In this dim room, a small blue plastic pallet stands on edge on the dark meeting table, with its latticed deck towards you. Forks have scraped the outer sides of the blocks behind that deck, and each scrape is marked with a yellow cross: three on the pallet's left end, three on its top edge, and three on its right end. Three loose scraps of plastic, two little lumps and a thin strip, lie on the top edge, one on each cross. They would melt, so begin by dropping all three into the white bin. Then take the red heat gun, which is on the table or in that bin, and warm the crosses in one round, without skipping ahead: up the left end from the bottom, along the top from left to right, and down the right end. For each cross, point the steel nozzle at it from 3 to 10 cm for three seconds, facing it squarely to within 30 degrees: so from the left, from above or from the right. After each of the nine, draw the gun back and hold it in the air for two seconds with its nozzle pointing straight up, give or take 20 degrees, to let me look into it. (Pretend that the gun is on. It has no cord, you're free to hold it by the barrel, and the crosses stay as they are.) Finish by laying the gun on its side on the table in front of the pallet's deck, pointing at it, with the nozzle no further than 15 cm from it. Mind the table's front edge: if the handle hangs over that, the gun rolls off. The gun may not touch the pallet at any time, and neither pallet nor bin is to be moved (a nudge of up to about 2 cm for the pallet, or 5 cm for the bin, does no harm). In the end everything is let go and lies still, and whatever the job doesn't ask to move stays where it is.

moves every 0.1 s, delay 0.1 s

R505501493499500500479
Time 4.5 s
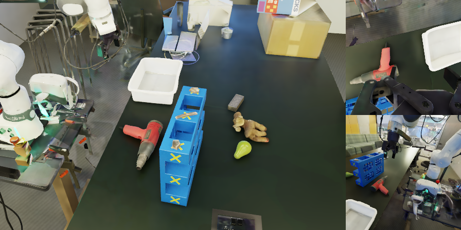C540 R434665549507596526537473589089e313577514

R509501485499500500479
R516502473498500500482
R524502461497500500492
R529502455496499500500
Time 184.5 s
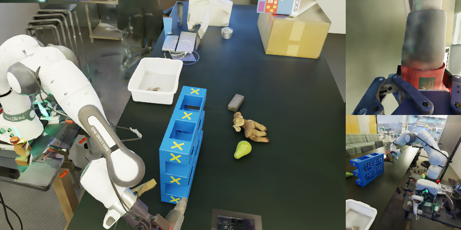C540 R496738377572562469554422469071e396629462

R505469517523507480490
R505470517523507481490
R504470517524507481490
R504470517524506481490
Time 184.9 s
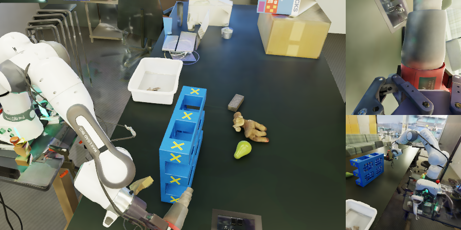C540 R498731378580555474537422449071e391625459

R504471517524506482490
R504471516524505482490
R504472516525504482490
R504472516525504483490
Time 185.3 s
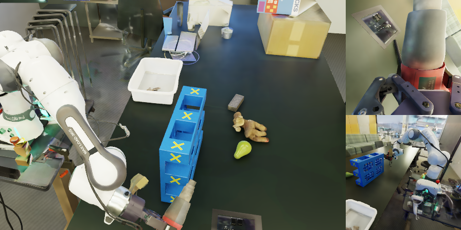C540 R500725380586547480521431430071e387622457

R503474515526503483490
R503474515526502484490
R503475516526501484490
R503476516526500484490
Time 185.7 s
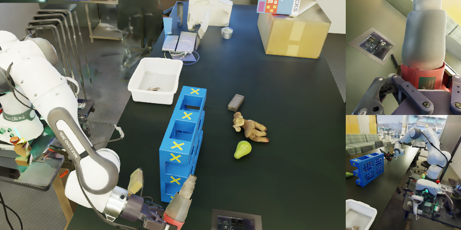C540 R502720381591538485507448415071e384621454

R502478516527499485490
R502479515527499485490
R501481514527499486490
R502483513527499486490
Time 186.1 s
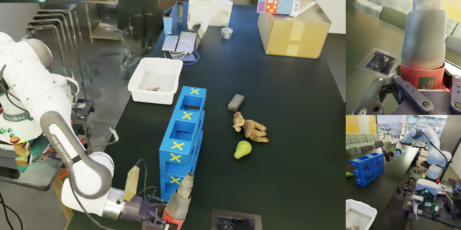C540 R503715383595529491501469405071e381621452

R502487512524498487490
R502490511521497488490
R501493510514497491490
R501494508509498493490
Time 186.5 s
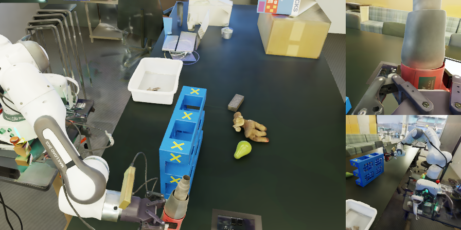C540 R503713384598522496499490401071e379621450

R502494507506498495490
R503493508504498495490
R503493508504498495490
R503492507503498495490
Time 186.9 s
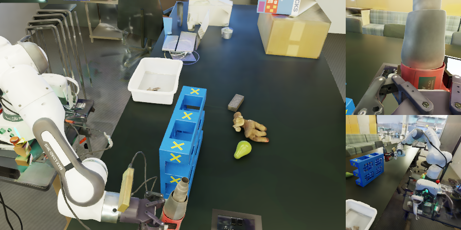C540 R503713384598521498499494400071e378622449

R502494505503499496490
R500497503502500497490
R499499502
hold
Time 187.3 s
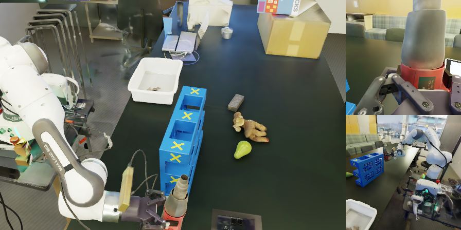C540 R504711386599517500500496400071e378622449

hold
hold
hold
hold
hold
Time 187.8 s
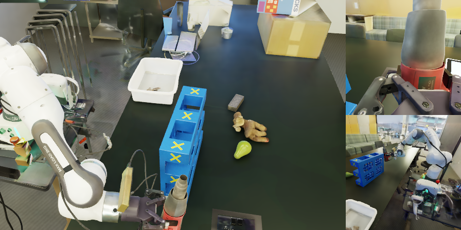C540 R504712386599517500500497400071e378622448

hold
hold
hold
hold
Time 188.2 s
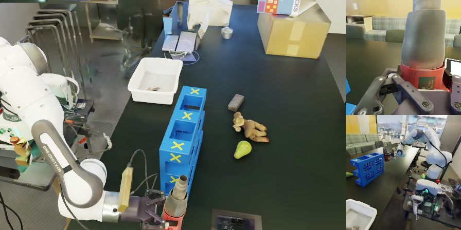C540 R504711386599516499499498400071e378622448

hold
hold
hold
hold
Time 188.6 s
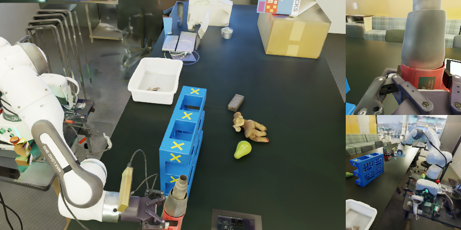C540 R504711386599516499499497400071e378622448

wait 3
R494502506501500503490
R488504512503500505490
R479508521506500510490
R471510527508500513490
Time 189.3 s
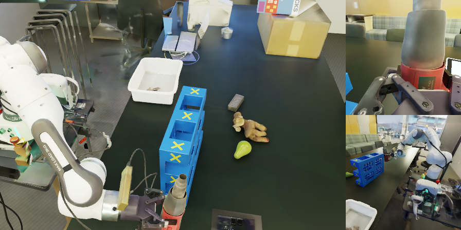C540 R503712388598518499500498400071e377620449

R465510531509500516490
R462510534510500517490
R461510535510499518490
R461510536510499518490
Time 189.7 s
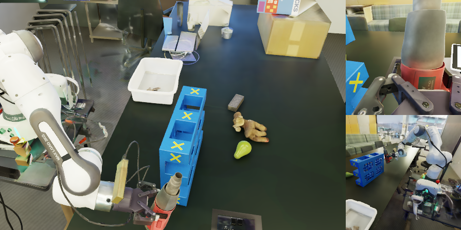C540 R495716396596529500499505400071e375613453

R461510536510499518490
R462510536510500518490
R462510536510500519490
R463509535509501519490
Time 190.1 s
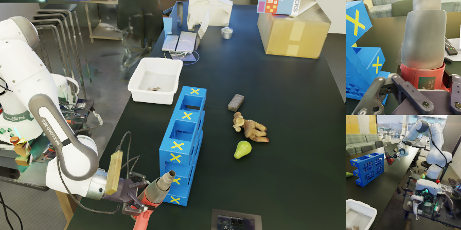C540 R484720406590543503497514401071e372604458

R463509534509501519490
R464508533508502518490
R464507532508502518490
R464507531507502518490
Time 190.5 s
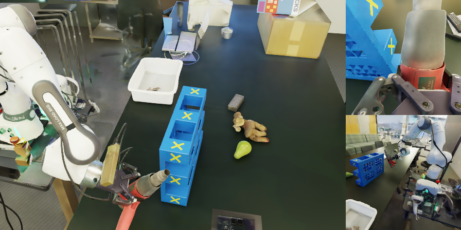C540 R475723415583556506493521402071e371598464

R464506530507503518490
R465506529507503518490
R466505528506504518490
R466505528506504518490
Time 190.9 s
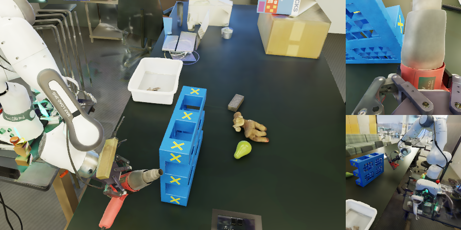C540 R463728427572569510486528405071e369592470

R467504527505504517490
R467504527505504517490
R468504526504505517490
R468504525503505518490
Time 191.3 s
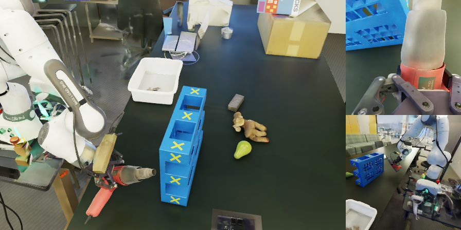C540 R453732437560579513478532408071e368589476

R469503525503505518490
R470502525502505517490
R474502527501504517490
R477502528500503517490
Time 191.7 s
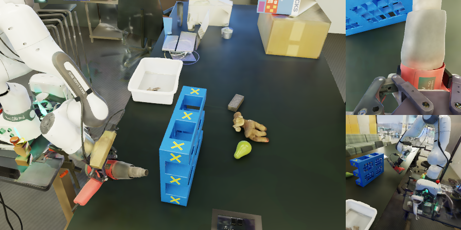C540 R442735448546587516469533411071e367586482

R488502531499499515490
R499501534498495514490
R509500534497491512490
R516500534496489511490
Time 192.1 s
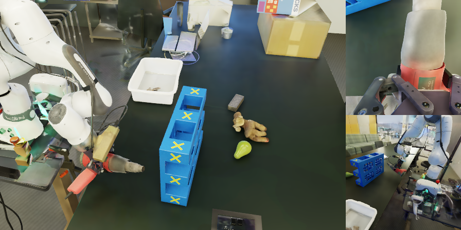C540 R436738460531593520467530411071e367584487

R519500533496487509490
R521501534497487509490
R521503534498487509490
R522504535499487509490
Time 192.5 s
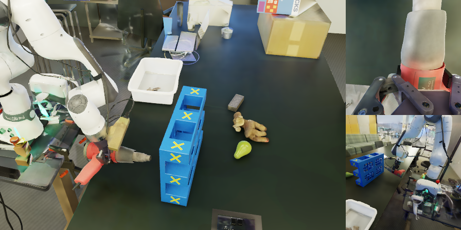C540 R439740473518596522476526406071e370584492

R523508534500486509490
R526511533501486508490
R526522524501489507490
R525533515500492505490
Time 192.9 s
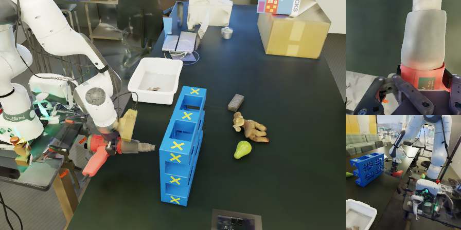C540 R440741487506596526488526404071e373585495

R522541504499495503490
R520543497499498502490
R521540491
R522529490497498499490
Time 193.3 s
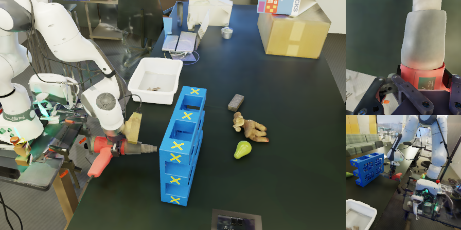C540 R441750491500596528490528404071e381590493

R522524491497498498490
R522519492497498497490
R521517492498498497490
R520516493498498497490
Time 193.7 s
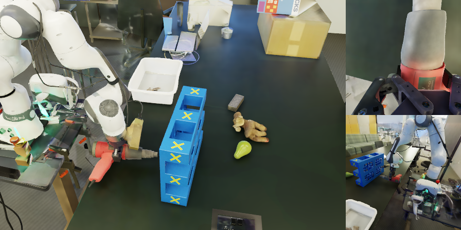C540 R441757491499596527490527404071e386595491

R520516494498499497490
R520516494498499497490
R520516494498499497490
R520515495498499497490
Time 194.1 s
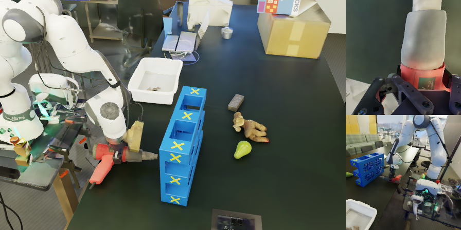C540 R441760490499596527490527404071e388597490

R520512495499499496490
R520509495499499496490
R520507495499499496490
R520505495499499497490
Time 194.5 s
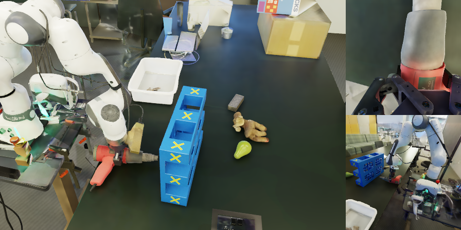C540 R441762490499596527491527404071e390599490

R520504495498499497490
R519504495498499497490
R516505495499499497490
R510505497
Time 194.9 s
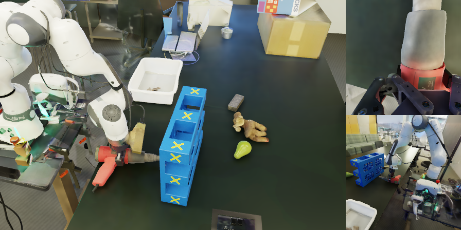C540 R444762490500597526491526404071e391600490

R504504498
R501502499
hold
R500500500500500500519
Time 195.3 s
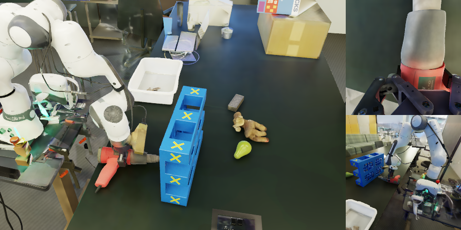C540 R446763489501597526492526404071e392601489

R499499500500500500519
R503495499500500500519
R505492498500500501511
R502481496
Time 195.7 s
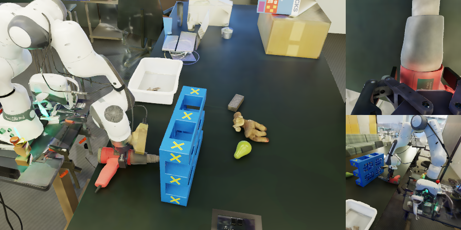C540 R448762489503597526492526404088e391600489

R497470495
R492451493
R489436492501500503500
R486426495500501504500
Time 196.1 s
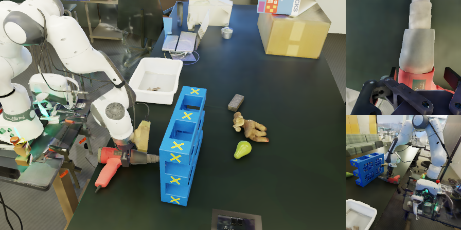C540 R452755485504597526494526404090e388597490

R482421500500501504500
R478443505500502505500
R477465509500502505500
R476487509500502505500
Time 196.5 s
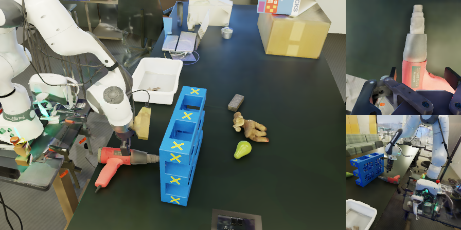C540 R454735482505596526494526404090e377587494

R478499509500501505500
R480503507500501505500
R483502506500501505500
R486500505500501504500
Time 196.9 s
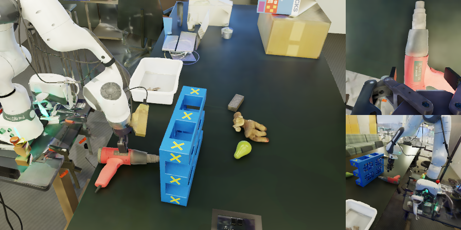C540 R450734483504596526494526404090e374585496

R492498504
R496496502
R499497501
R500498500
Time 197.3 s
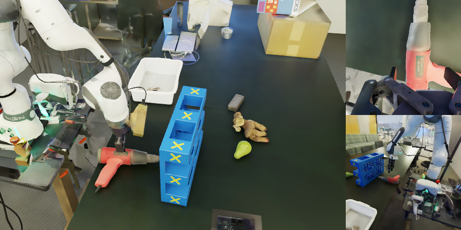C540 R448734485501597526492526404090e373584497

hold
hold
hold
hold
